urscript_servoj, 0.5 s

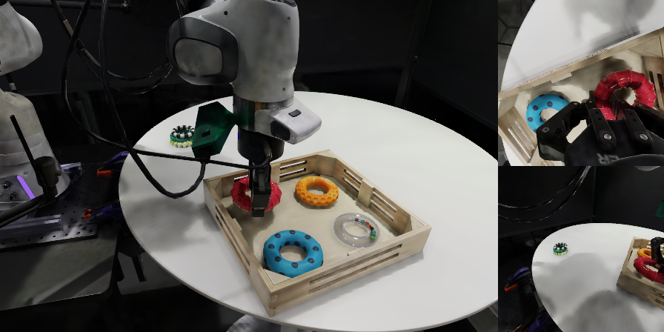R joints -32 18 0 -120 -2 136 -20, 491 -298 43, -2 2 -100, 17 99 2, 28. Camera 376 -760 434, 18 82 -54, 98 -20 1
servoj([-0.5518, 0.3104, -0.0020, -2.0982, -0.0290, 2.3720, -0.3504])
rq_move(175)

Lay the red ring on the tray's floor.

servoj([-0.5511, 0.3480, -0.0084, -2.1216, -0.0402, 2.4655, -0.3462])
rq_move(255)
